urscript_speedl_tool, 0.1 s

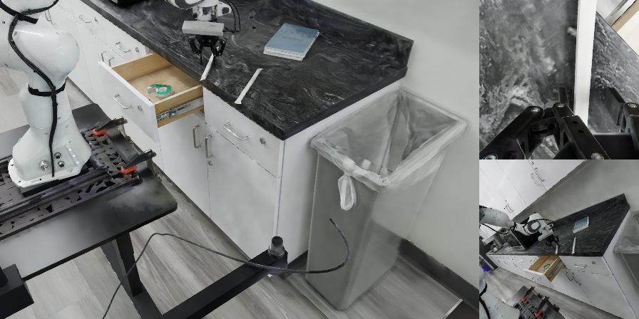R -113 750 1432, 0 100 -1, -99 0 16, 44. Camera 762, 0 65 76, 100 0 0

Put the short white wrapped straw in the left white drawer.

speedl(in_tool([0.038, 0.023, -0.067, 0.02, 0.08, 0.01]), a=5)
rq_move(126)
